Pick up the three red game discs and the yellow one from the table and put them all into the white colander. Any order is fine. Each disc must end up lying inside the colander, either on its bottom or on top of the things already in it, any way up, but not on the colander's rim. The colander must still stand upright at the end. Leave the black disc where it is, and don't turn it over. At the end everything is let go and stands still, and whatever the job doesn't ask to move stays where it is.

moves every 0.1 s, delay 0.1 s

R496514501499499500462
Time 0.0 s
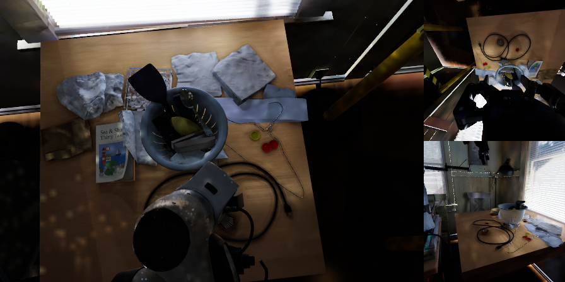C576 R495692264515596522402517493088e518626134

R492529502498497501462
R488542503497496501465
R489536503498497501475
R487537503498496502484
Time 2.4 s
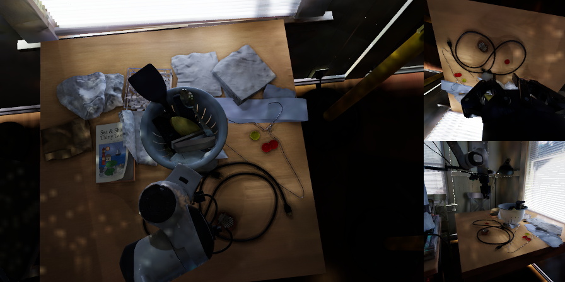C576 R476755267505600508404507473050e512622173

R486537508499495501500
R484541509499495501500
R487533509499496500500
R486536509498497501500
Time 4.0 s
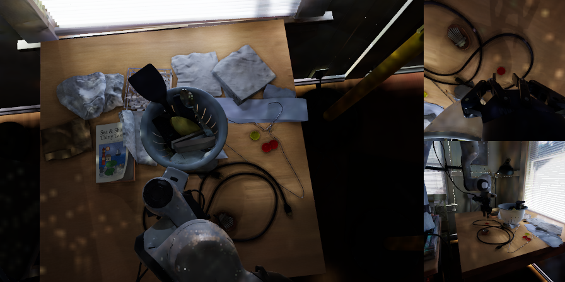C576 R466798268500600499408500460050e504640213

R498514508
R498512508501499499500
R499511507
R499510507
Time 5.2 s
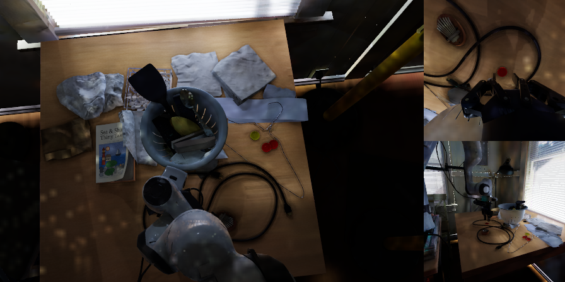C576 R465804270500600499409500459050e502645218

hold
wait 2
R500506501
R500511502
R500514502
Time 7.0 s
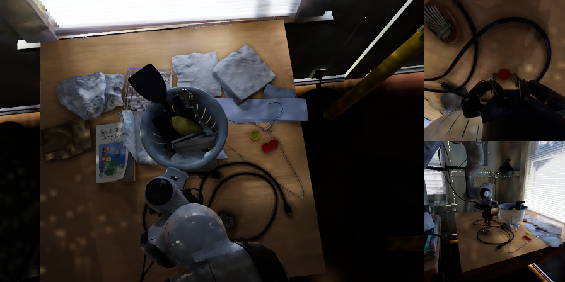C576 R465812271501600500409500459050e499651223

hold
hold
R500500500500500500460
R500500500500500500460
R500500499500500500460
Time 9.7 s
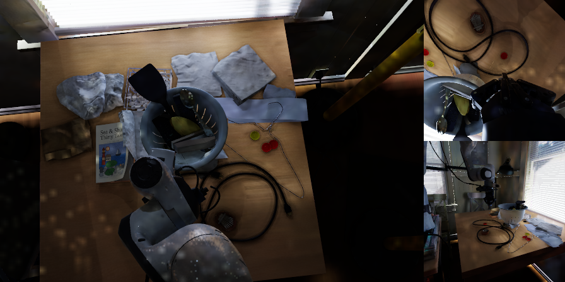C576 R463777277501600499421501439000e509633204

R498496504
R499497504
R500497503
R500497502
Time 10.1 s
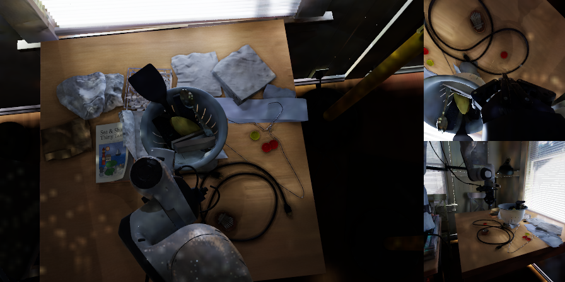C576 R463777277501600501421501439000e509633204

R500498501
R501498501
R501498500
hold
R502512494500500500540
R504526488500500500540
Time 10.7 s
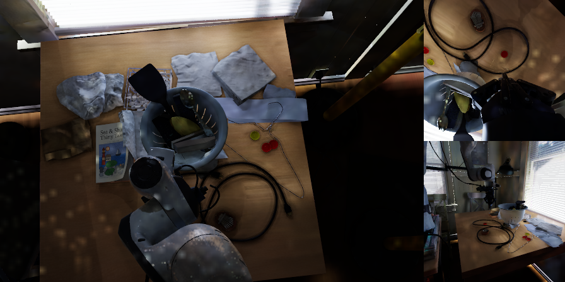C576 R463777278501600501421501438002e509633204

R504537484500500501540
R504547479499501501538
R503550477499501501529
R502547478499502501520
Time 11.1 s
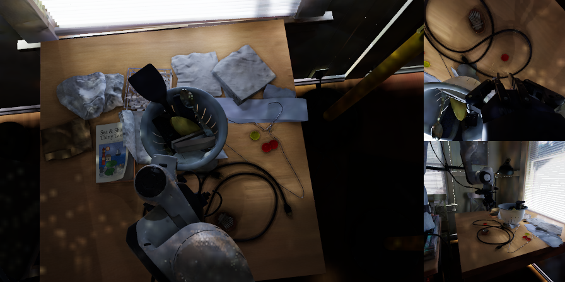C576 R465786273501600502422502437039e508635208

R501536483499502501512
R500530487
R500526491
R500525492
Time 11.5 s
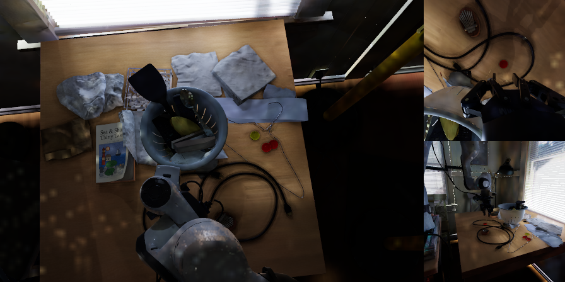C576 R465795270500600502422501437051e507639213

R500524491
R500522492
R500519492
R501517493
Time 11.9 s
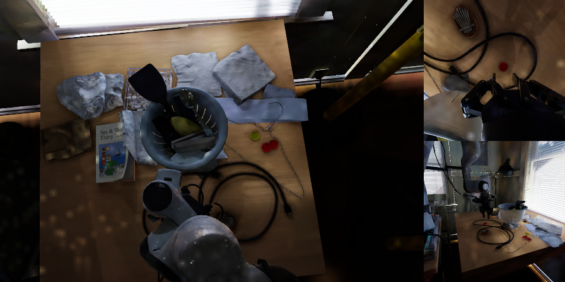C576 R465799268500600502422501437051e505641215

R501517494
R501517494
R500515494
R500513495
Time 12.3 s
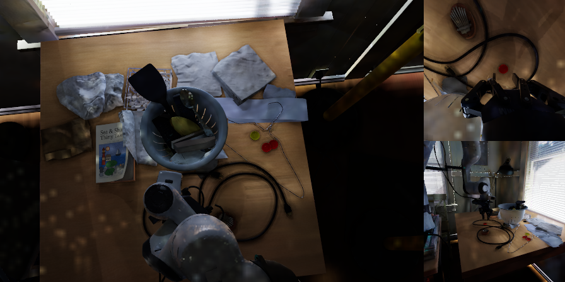C576 R466802267500600502422501437051e504643216

R500510496
R500508497
R500507497
R500507497
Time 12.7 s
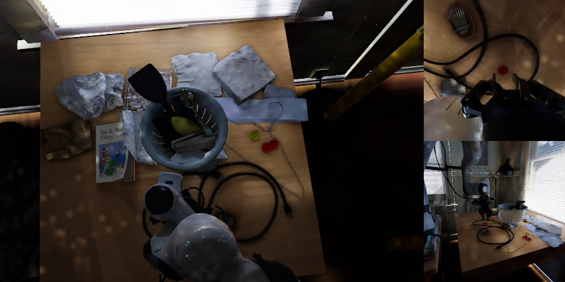C576 R466803267500600501422501437051e504643217

R500506498
R500505498
R500503500
hold
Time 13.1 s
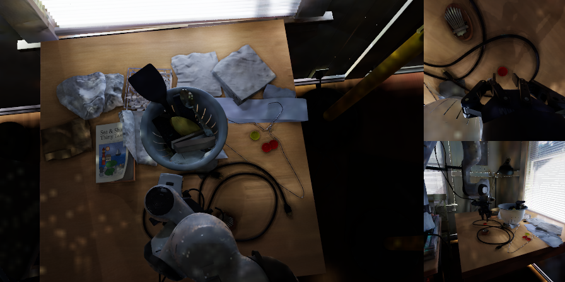C576 R466805266500600501421500438051e503644218

hold
R499499502
R499499502
hold
hold
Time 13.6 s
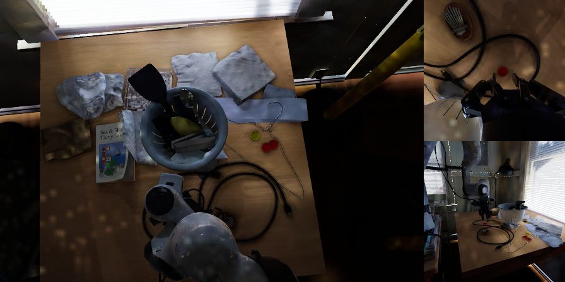C576 R466805266500600501421500439051e503644218

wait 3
R500505500
R500509500
R500512501
R500511501
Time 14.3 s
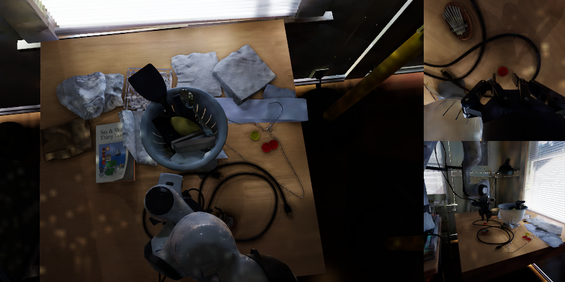C576 R466806266500600501421501438051e503645219

R499511502
R499511502
R499509502
R499508501
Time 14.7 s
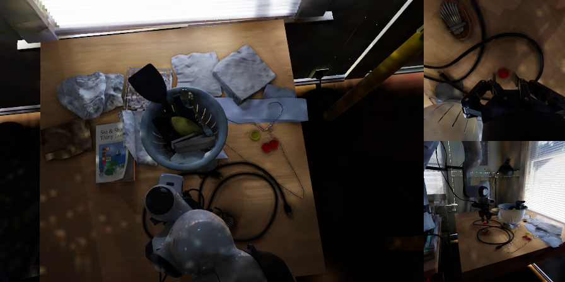C576 R466809266500600501421501438051e502647220

R499507501
R499505501
R499505502
R499504502
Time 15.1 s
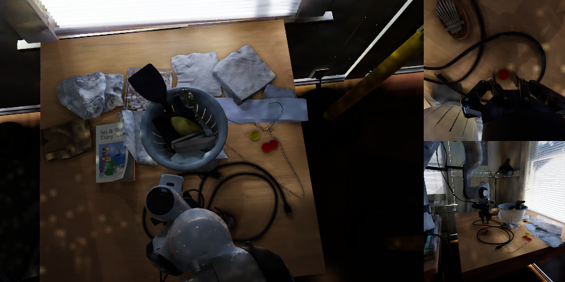C576 R466810266500600501421501438051e501648221

R499504502
R499503501
R499502501
hold
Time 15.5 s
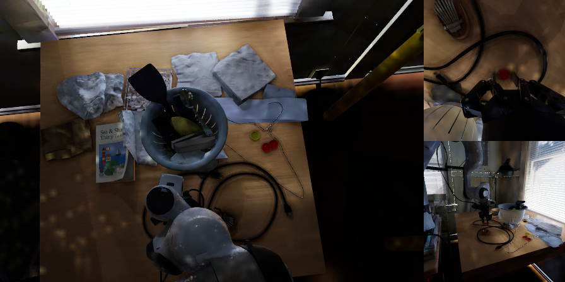C576 R466811266500600501421501438051e501649222

hold
R500501501500500501460
R500501500500500501460
R500500500500500501460
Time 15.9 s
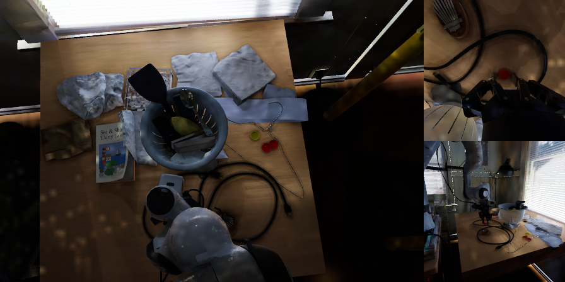C576 R466811267500600501421500438043e500649222

R501500500500500500462
R502498499500500500469
R501498499500500500469
R501498499500500500469
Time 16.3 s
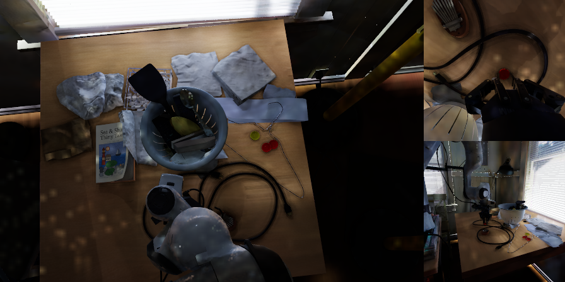C576 R466811267500600501421500438031e501649222

R501498499
R501498499
R501498499
R501498499
R501474499500498500490
R501451499500496500490
R500429500499491500490
R504415499499488499490
R507410501498486498490
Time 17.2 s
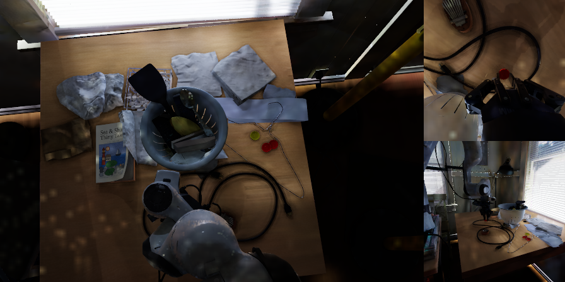C576 R463798270498600502425500434031e505642215

R508412502498485498490
R506420511498484498490
R504428520498483498490
R503445528497485499490
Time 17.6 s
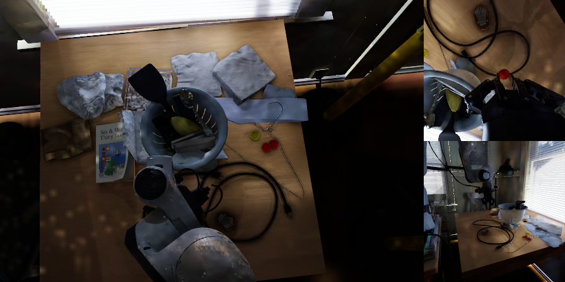C576 R463777275499600503433502426031e511632203

R500460534497486500490
R498471537496488501490
R496484525495491502490
R494492528495491502490
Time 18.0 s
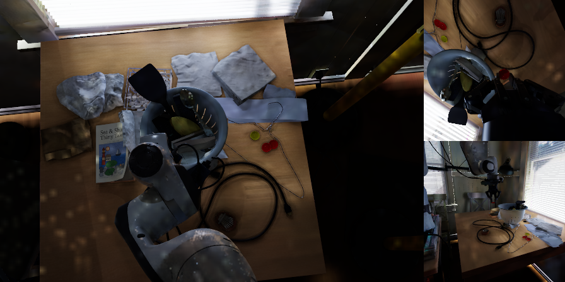C576 R466762288501600505443505418031e512630200

R493498532495490502490
R493500540495489502490
R495501533496491502490
R498506537496491501490
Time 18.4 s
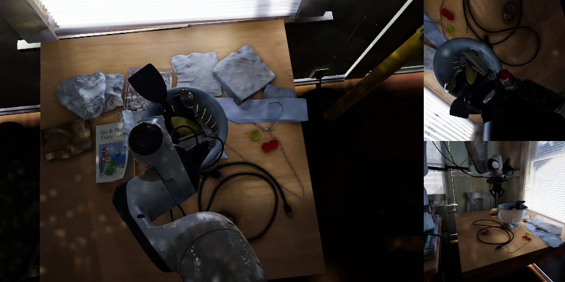C576 R464761296500600504449504414031e512633205

R499510539496490501490
R499513544496488501490
R498511535496490501490
R498517535496490501490
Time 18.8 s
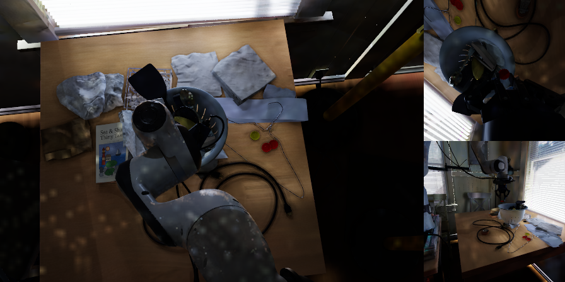C576 R465762307500600503455503411031e513638213

R497522536497489500490
R497525537497489500490
R496522530497491500490
R495524523497492501490
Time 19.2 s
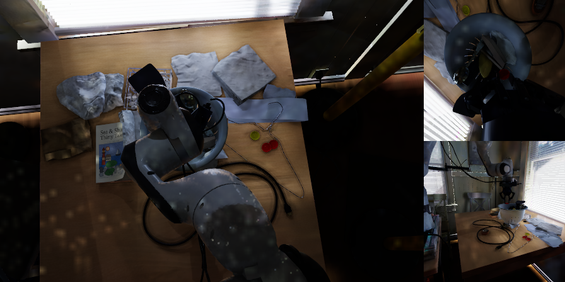C576 R466769318499600503463503407031e514646222

R495522517497494501490
R495521513497494500490
R495518511498495500490
R495515509498495500490
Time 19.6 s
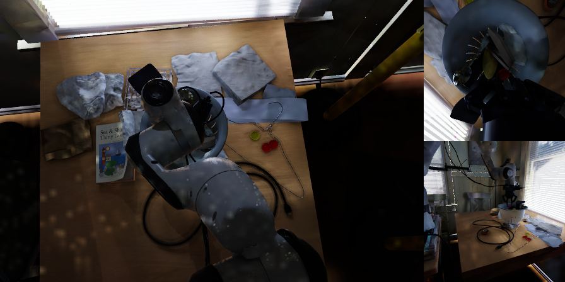C576 R466775322499600502465502406031e514652227

R496512507498496500490
R496510507498496500490
R496509506498496500490
R496509506498496500490
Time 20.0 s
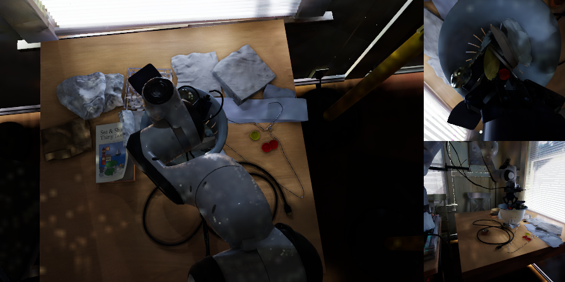C576 R466778324499600502466501406031e514656229

R497509505498496500490
R497507504498496500490
R497505502498497500490
R497502501499497500490
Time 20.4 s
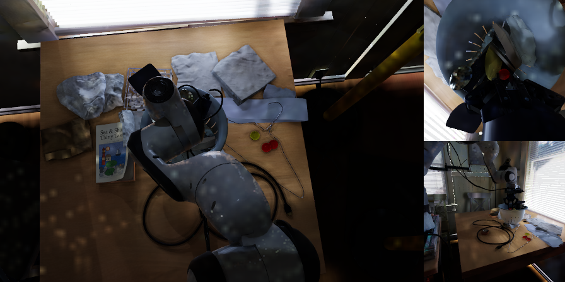C576 R466781325499600502467501406031e513658231

R497501500499497500490
R497501500499497500490
R497501500498497500490
R497501500
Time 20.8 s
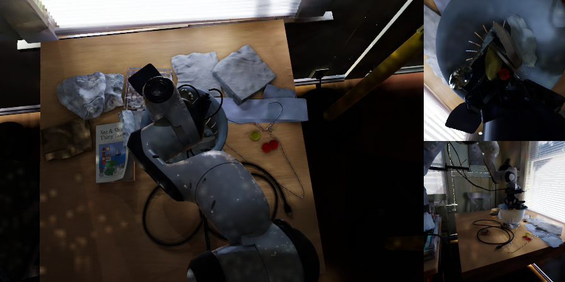C576 R466781326499600502468501405031e513658231

R498501500
R498501500
hold
hold
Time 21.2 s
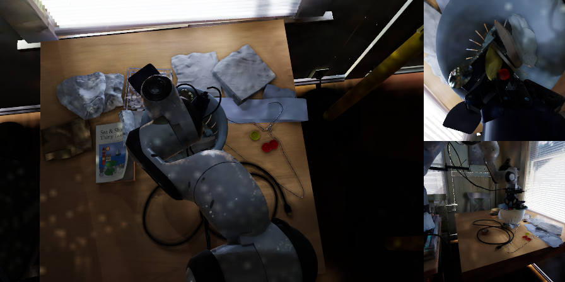C576 R465781326500600501470501405031e513659231

hold
hold
hold
hold
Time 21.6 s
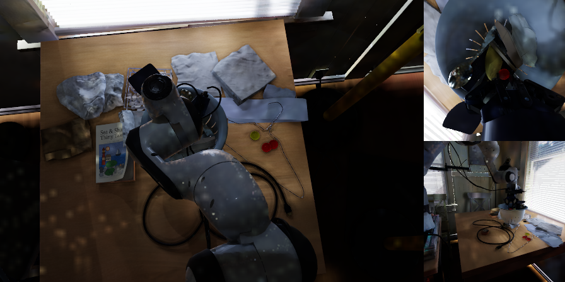C576 R465781326500600500470500405031e513659232

hold
hold
R500500499500500500519
R500500499500500500519
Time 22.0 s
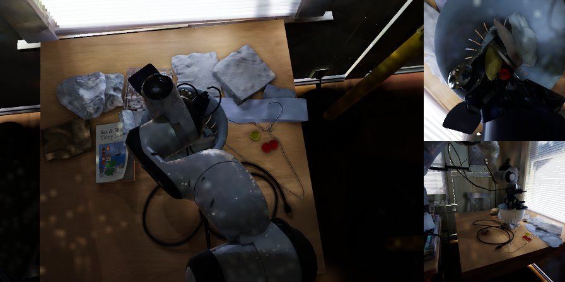C576 R465781326499600500469500405031e513659232

R500500499500500500519
R501500500501500500512
hold
R502499501
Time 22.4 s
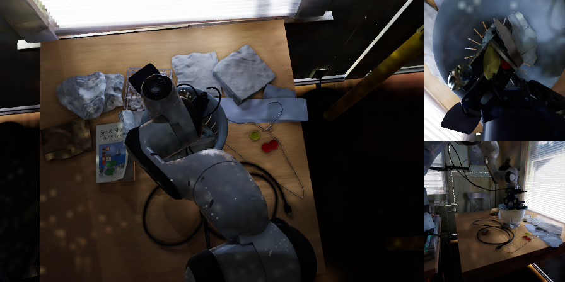C576 R465781325499600500470499405050e512659232

hold
hold
hold
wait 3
R512479500500498500500
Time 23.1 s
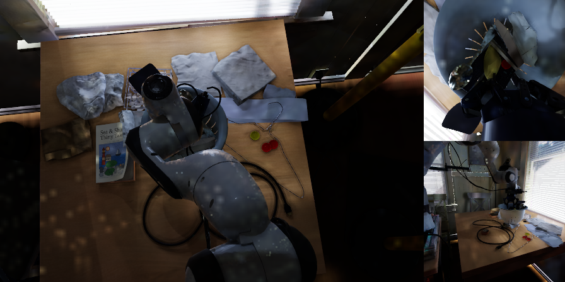C576 R465781326499600500469500405050e513659231

R523459500500497500500
R542449500500493500500
R555445495498489500500
R557457489497488500500
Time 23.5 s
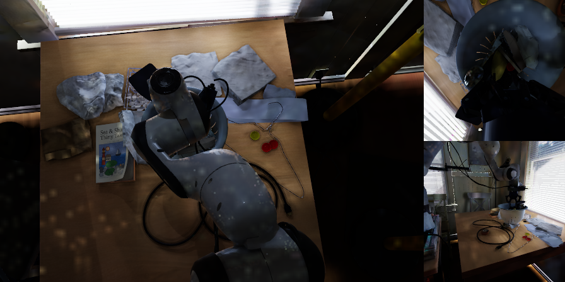C576 R473773330499600503473503404050e516655229

R552469486496489500500
R545480485496490500500
R527488485496492501500
R526492486496492501500
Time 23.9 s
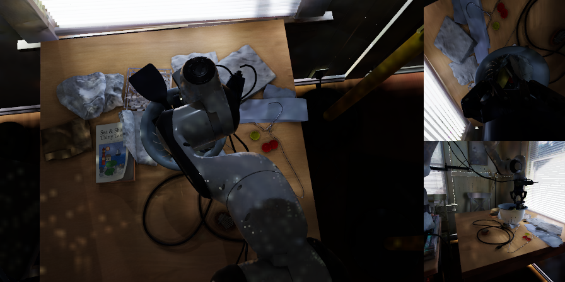C576 R491764331500600503484503401050e523649224

R529494487496491501500
R536494488497491501500
R528494489497493502500
R529497490497493502500
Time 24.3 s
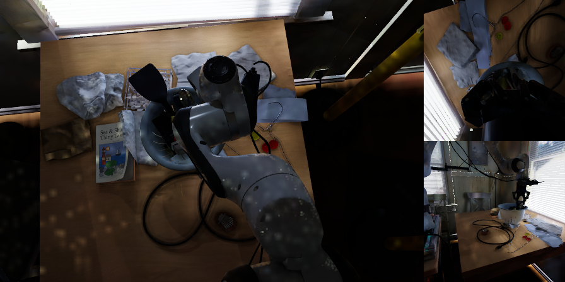C576 R502764331500600502492502400050e527648223

R529501491497492502500
R533504492497491502500
R524503492498493502500
R525509494498493502500
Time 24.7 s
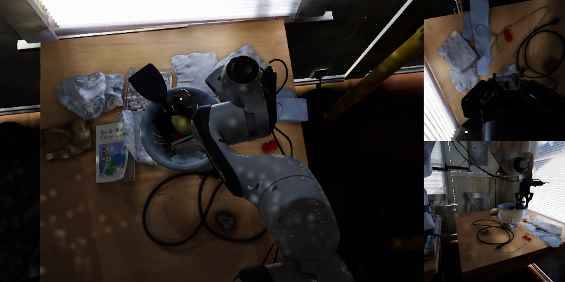C576 R514765330500600501499501400050e531648222

R525516496499492502500
R528523498499490502500
R521521500499492502500
R519528502499492501500
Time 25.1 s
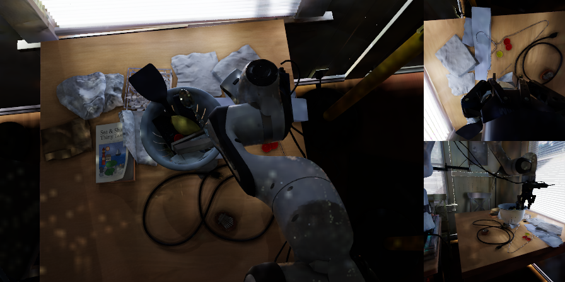C576 R524769328499600500507500400050e535650222

R517533503500492501500
R519539505500490500500
R514532505500492500500
R511536506500492500500
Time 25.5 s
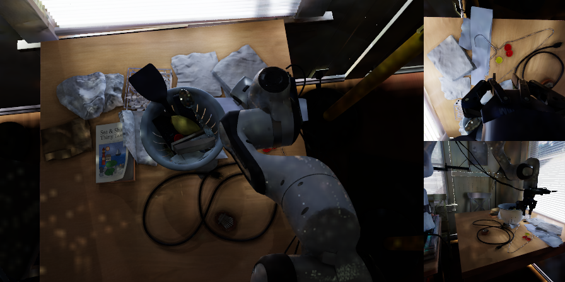C576 R530778328499600499514500401050e538653224

R507539508500492500500
R505542508501491500500
R504536508501492501500
R502534508500494500500
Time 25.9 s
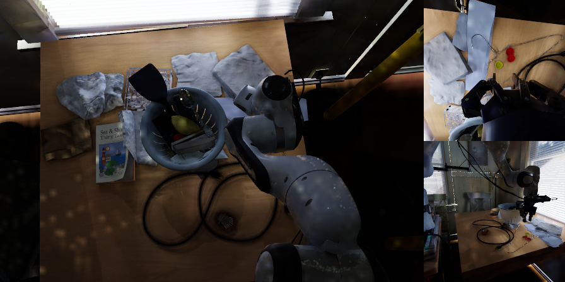C576 R533790327499600499522500403050e541659228

R501529509500496500500
R500525510500496500500
R499522509501497500500
R499519509
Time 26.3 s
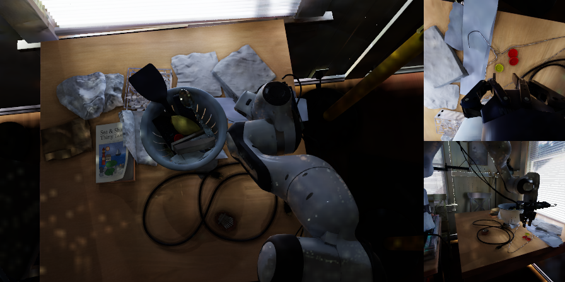C576 R533797327498600499525500403050e542664230

R499516508
R499514508500497499500
R499513508
R499513508
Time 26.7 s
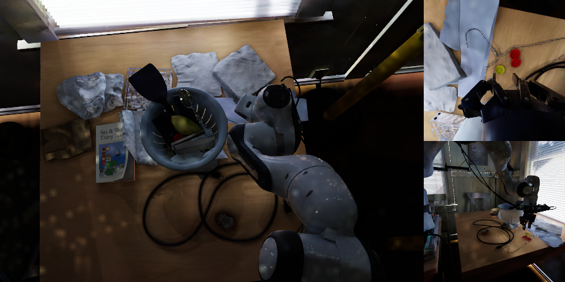C576 R533801327498600499526500403050e543667232

R499514508
R499511508
R499508507
R498506507
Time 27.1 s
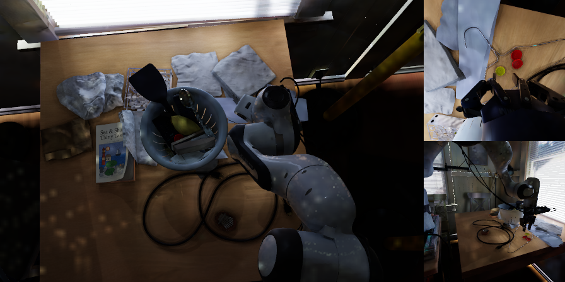C576 R533803327498600499527500404050e543668233

R499504507
R499503507
R499503507
R498504506
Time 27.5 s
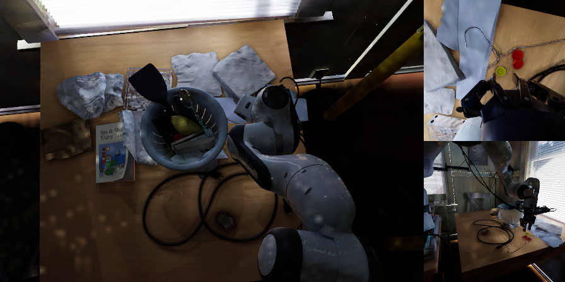C576 R533804328498600500527500404050e543669233

R499503503
R500502501
hold
hold
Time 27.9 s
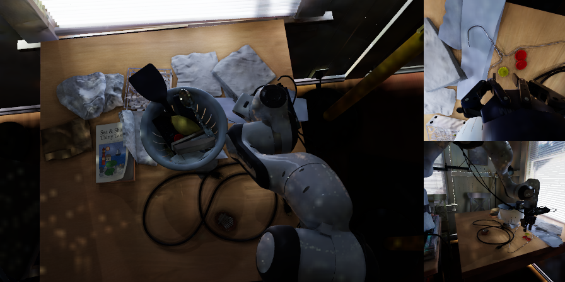C576 R533805330498600500528500404050e542671234

R501498498
R500498498
R500499497
R500499498
R499499498
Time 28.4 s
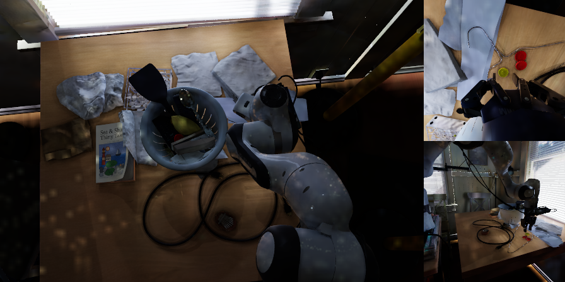C576 R533805330499600500528500404050e542671234

R499498499
R499498499
R499498499
R499498499
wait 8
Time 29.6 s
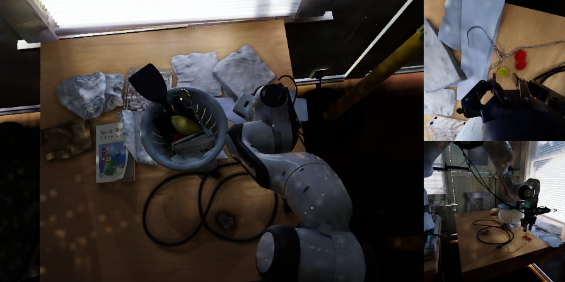C576 R533805329499600499528500404050e542671234

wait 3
R498502499
R497503499
R497508500
R498511500
R499512501
R500515501
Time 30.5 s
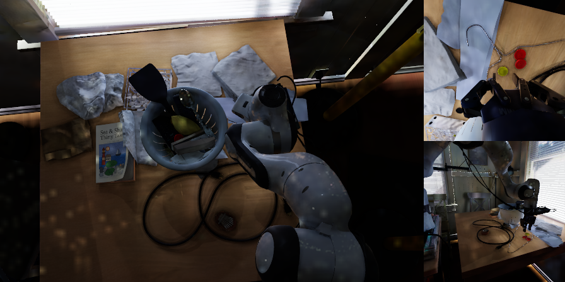C576 R532805329499600499528499404050e542671234

R500517503
R500516503
R501515505
R501514506
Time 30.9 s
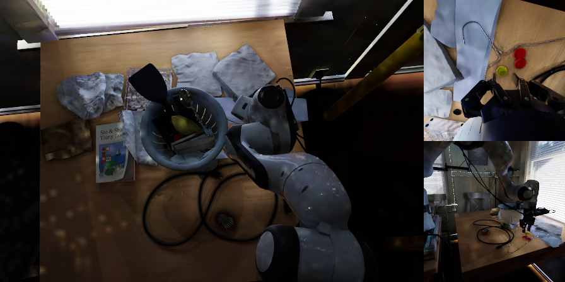C576 R532807328499600498528498404050e542671234

R502513507
R502513508
R502513509
R502513509
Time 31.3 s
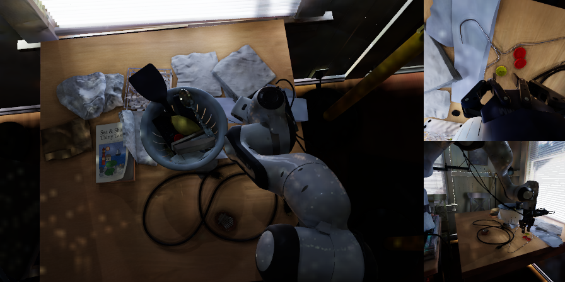C576 R532808327498600497528498404050e542672234

R503512510
R503511510
R503510510
R503510511503500500500
R502510511503500500500
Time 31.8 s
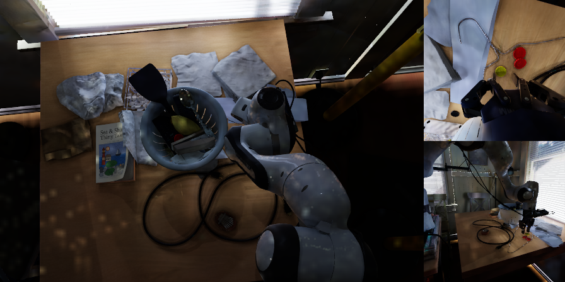C576 R532809327498600497528498404050e542672235

R502509510
R501507507
R500504505
R500501503
